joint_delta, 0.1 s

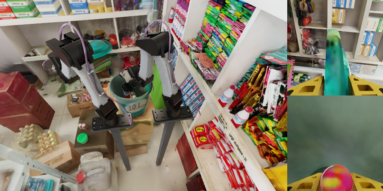R joints 36 114 28 43 -5 -5, 299 74 -31, 54 49 -68, 68 -74 1, 27. L joints 42 103 39 58 44 -91, 398 367 178, 100 -3 -7, 7 9 99, 23. Camera -373 54 638, 64 -10 -76, -15 -99 0

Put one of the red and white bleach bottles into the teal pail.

R502530495549482493473 L500500500500500500477
